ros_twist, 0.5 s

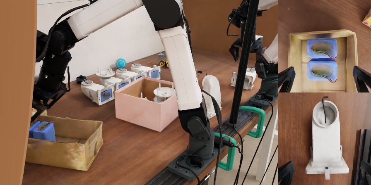R 141 -379 117, 1 -29 -96, -100 -4 0, 89. L 385 465 122, 37 23 -90, 47 -88 -3, 82. Camera -289 807 480, 61 -69 -40, -75 -66 -1

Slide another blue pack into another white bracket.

right_twist: {linear: {x: 0.000, y: 0.000, z: 0.000}, angular: {x: 0.00, y: 0.00, z: 0.00}}
right_gripper: {position: 0.090}
left_twist: {linear: {x: -0.004, y: 0.007, z: -0.021}, angular: {x: -0.03, y: 0.04, z: 0.01}}
left_gripper: {position: 0.082}
